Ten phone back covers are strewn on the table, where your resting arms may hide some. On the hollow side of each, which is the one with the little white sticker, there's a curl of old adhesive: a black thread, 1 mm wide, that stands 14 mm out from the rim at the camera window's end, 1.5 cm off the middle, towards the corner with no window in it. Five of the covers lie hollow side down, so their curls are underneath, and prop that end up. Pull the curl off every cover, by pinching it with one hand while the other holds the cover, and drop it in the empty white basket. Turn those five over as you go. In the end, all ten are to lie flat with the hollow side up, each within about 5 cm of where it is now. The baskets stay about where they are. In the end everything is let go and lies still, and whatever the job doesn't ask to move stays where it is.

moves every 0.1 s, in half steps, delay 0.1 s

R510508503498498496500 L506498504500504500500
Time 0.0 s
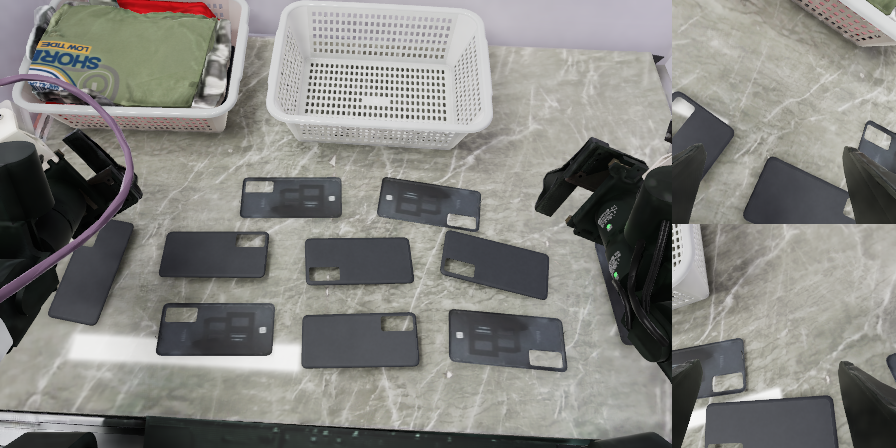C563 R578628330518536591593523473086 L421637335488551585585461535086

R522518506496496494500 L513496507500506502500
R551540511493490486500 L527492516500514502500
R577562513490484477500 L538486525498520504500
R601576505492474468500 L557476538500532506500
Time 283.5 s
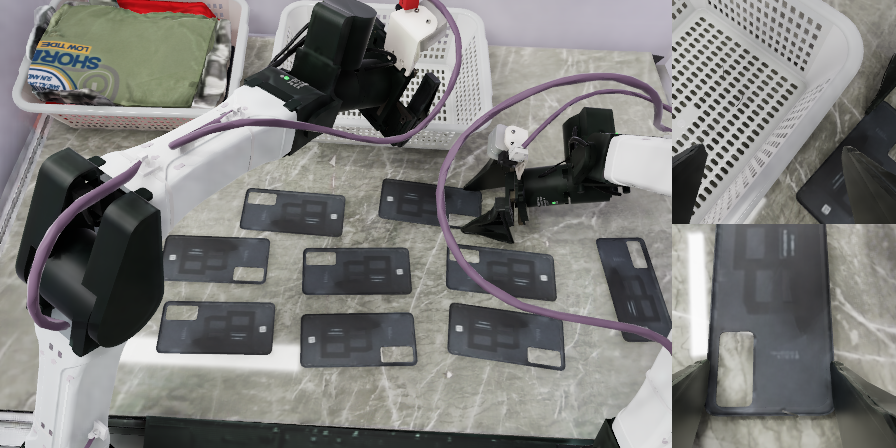C563 R551669347411543513515502599076 L526634370576545546553497415085

R486464499506482506490 L544468411515546489500
R482462497505478510490 L539480401515554489500
R478460494505476512490 L537490395517558489500
R477462488503478512490 L521504402517558489500
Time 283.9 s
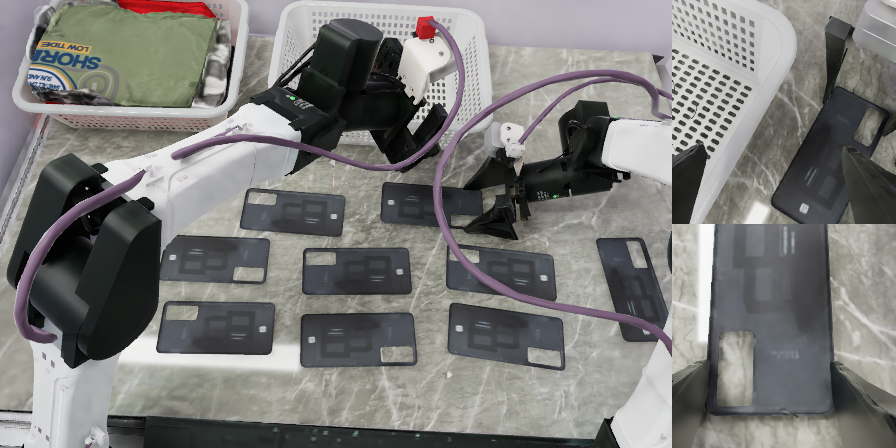C563 R551669347411546506509503600076 L531636360584543533537498407085

R477466488503480514490 L506514411517556489500
R479474491505486514490 L487522429517550489500
R482480497507492514490 L476522445517544489500
R484482499507496514490 L475508462517534487500
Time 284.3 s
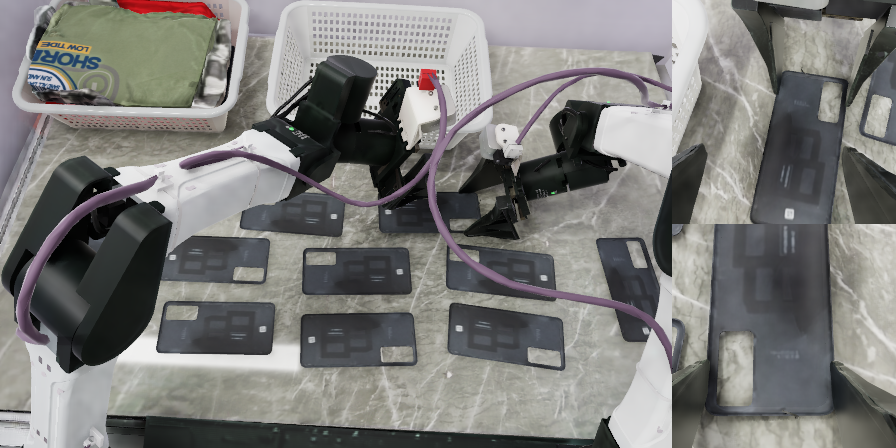C563 R549669346411546498499504600075 L532645349590542514515500401085

R484486501505498512490 L471498480515526487500
R484490501503500512490 L471494488513520487500
R486492501503500512490 L473498488511516489500
R486494501503500510490 L475504486507514491500
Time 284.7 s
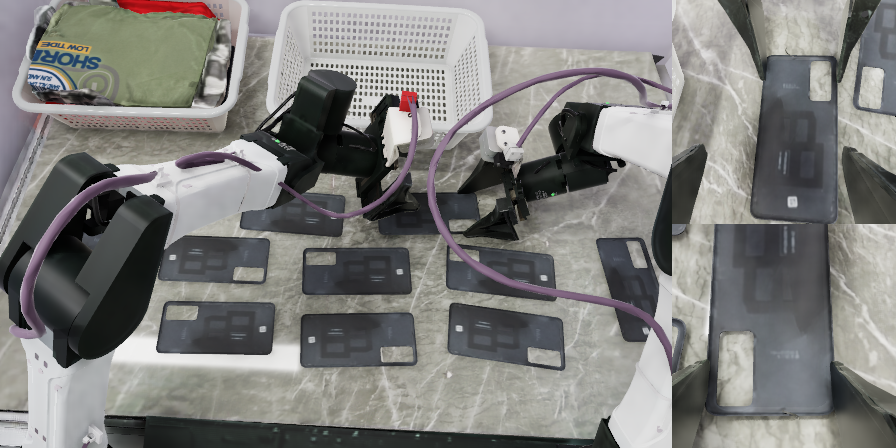C563 R549669345411545497498503600075 L529649348592539507506504400085

R486496501503500510490 L479504483506512494500
R488498501503500510490 L481504485506512496500
R488498501503500508490 L481506485504510496500
R488500501503500508490 L481508485502510496500
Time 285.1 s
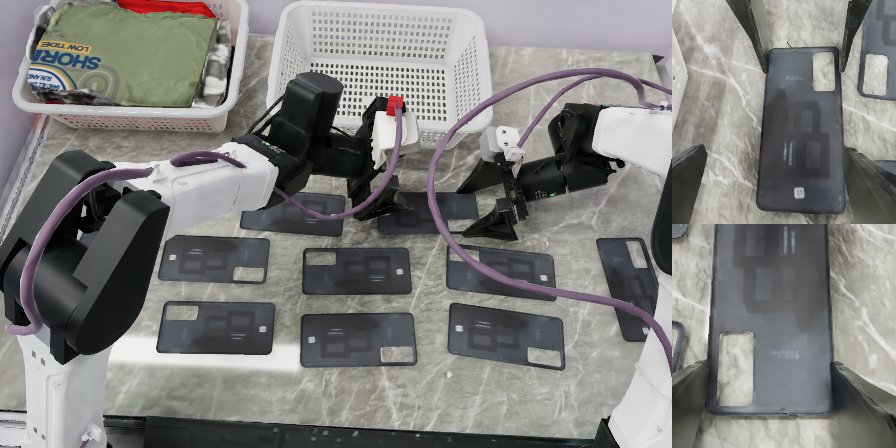C563 R549669345410544497498503600075 L526650349593537506504506400085

R490502501502500506490 L479512485500508496500
R490502501502500506490 L483512485500508498500
R490502501502500506490 L485512483500508498500
R490502501502500506490 L489510481500508498500
